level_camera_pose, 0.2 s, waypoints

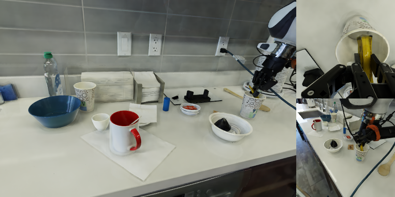R 495 269 688, -23 97 3, -8 1 -100, 19. Camera 395, 3 44 90, 100 -8 0
R624567422477597503492501400019

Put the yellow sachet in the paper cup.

R623571423476597502491500400009
